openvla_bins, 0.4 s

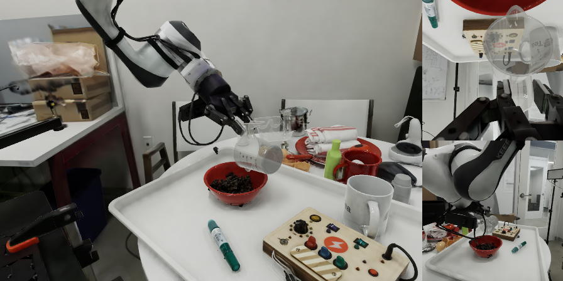R 82 -28 620, 53 73 -44, 81 -29 50, 26. Camera 412, -7 -92 -38

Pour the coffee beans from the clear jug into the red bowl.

152 118 117 175 114 157 0
